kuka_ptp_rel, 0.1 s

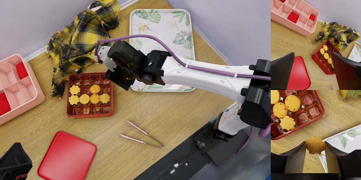R joints 28 100 75 -27 -2 -4, 383 -95 120, 52 32 -79, 54 -84 1, 42. L joints -5 45 47 -17 -6 -33, 306 280 290, 96 3 -27, 17 -85 50, 84. Camera 150 -5 752, 24 -16 -96, -58 -82 -1

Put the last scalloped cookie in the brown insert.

R: PTP_REL {A1 -0.30, A2 1.42, A3 1.87, A4 -0.97, A5 -2.51, A6 -3.48}
R: GRIP(31.4)
